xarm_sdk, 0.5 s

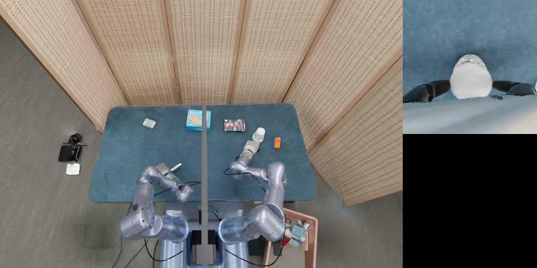R 463 -280 69, 0 0 -100, 94 -33 0, 52, tips -4 93 122, -14 136 139, -23 79 97, -35 84 75, -51 82 66. L 328 234 33, 9 -10 -99, 76 64 0, 14, tips -3 95 113, 14 115 138, 21 81 92, 35 87 77, 51 83 66. Camera -84 -2 1319, 48 2 -88, 2 -100 -1
right.set_servo_cartesian([462.6, -280.2, 69.4, -180.0, 0.3, 70.6])
right.set_gripper_position(422)
right.move_thumb(-3.7, 92.8, 122.3)
right.move_index(-14.5, 136.4, 139.5)
right.move_middle(-23.3, 78.5, 97.2)
right.move_ring(-35.5, 84.4, 75.2)
right.move_little(-51.3, 81.6, 66.0)
left.set_servo_cartesian([328.4, 234.0, 32.6, 179.8, 7.7, 130.1])
left.set_gripper_position(115)
left.move_thumb(-2.8, 95.2, 113.3)
left.move_index(13.8, 114.7, 137.6)
left.move_middle(20.6, 80.8, 91.5)
left.move_ring(35.0, 87.4, 77.1)
left.move_little(50.7, 83.3, 66.3)

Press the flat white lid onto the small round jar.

right.set_servo_cartesian([463.9, -277.5, 69.7, -180.1, -0.1, 70.4])
right.set_gripper_position(246)
right.move_thumb(-3.8, 92.6, 122.6)
right.move_index(-14.5, 136.3, 139.5)
left.set_servo_cartesian([328.4, 233.9, 32.5, 179.8, 7.7, 130.1])
left.set_gripper_position(0)
left.move_thumb(-2.7, 95.0, 113.7)
left.move_index(13.8, 114.6, 137.6)
